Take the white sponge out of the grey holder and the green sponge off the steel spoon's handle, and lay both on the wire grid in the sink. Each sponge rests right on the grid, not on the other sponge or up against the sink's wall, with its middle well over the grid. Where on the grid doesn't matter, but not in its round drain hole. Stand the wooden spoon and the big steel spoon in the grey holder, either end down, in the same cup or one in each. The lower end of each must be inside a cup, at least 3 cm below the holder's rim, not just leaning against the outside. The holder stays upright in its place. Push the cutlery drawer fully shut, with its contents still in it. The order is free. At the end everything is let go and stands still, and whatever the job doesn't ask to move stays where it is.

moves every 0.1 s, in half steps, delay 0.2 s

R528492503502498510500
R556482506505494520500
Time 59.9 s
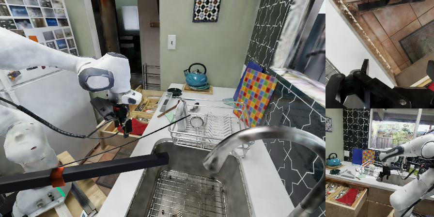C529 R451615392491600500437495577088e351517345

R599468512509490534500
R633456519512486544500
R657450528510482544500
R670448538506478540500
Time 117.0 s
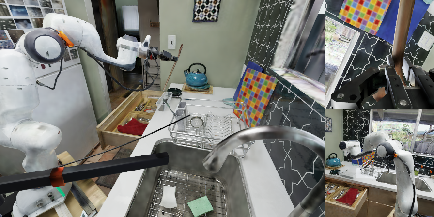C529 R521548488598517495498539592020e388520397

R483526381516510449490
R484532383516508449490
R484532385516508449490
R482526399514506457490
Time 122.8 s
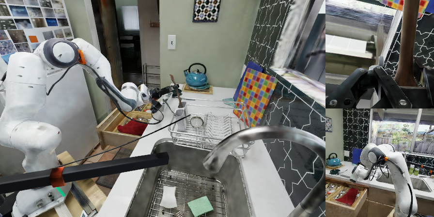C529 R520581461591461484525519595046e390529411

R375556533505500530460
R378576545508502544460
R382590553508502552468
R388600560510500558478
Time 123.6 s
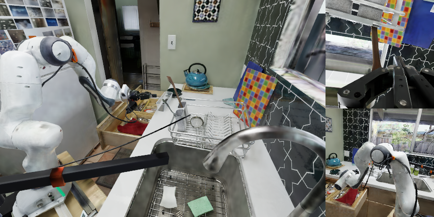C529 R484610478598505479520515597000e381526411

R389594568512498554500
R376588561512498550500
R370584555514500544500
R357572541513500538500
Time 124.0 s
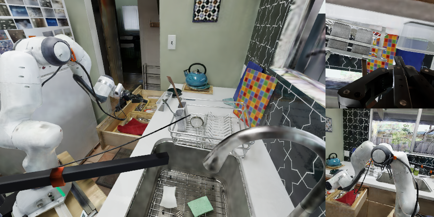C529 R469623486593530479518512598000e379526411

R351562534511500532500
R345548520513502524500
R340538510515502517500
R338526496514504511500
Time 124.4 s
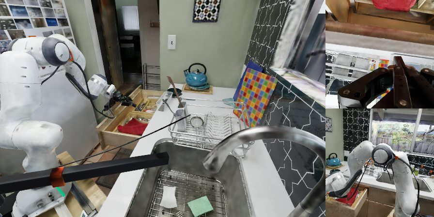C529 R443634492585548481518508598000e375527412

R337518480512506508500
R337512472512506506500
R337508468512506506500
R339504466514506505500
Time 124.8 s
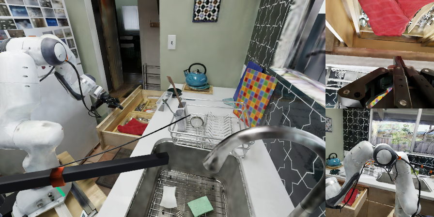C529 R421639492582554482520503598000e370526412

R341502466514506503500
R353518466512506508500
R365536465512506510500
R417570465507506516500
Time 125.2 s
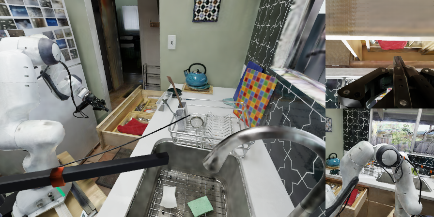C529 R392643489579559483524496597000e364527412

R463600465503504518500
R511618470499500522500
R539626473497500522500
R555594476497500518500
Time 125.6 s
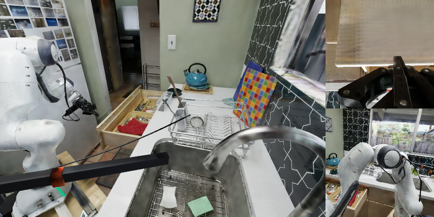C529 R384656485573566482526498597000e363528414

R561560482498498512500
R556526488500496506500
R550506490500492504500
R546498490500490502500
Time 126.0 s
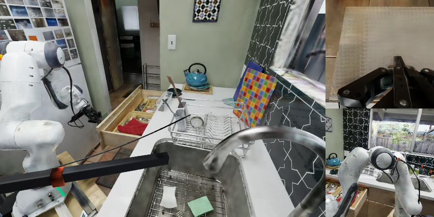C529 R393667482568570479529501596000e366530417

R546494488500490502500
R559492482500490502500
R575490475500492502500
R595488470500492500500e515474465
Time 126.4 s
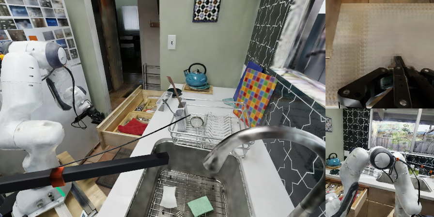C529 R398668481568571480528500596000e368530417

R607486466500492500500e519474465
R623486461500492500500
R628486457498492500500
R632486455498492500500
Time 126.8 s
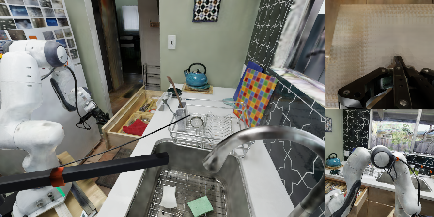C529 R409668479568571480529500596000e371529415

R634486455498492502500
R632486455500492502500
R628486455500492502500
R624486457500492502500
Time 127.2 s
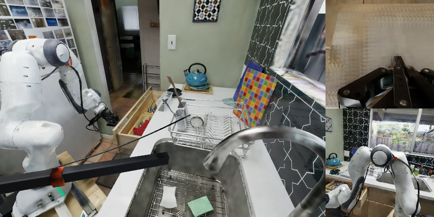C529 R432668473568570480529500596000e377528413

R620486457498490502500
R609488460498490504500
R601490464498490504500
R587492469500492504500
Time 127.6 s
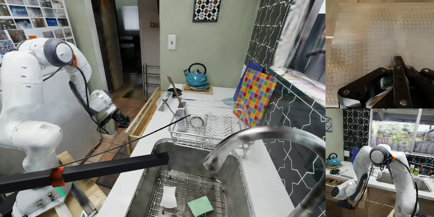C529 R449667468569570480529500596000e382528412

R577494475500492504500
R573496481500490504500
R573496485500490502500
R570498489498490502500
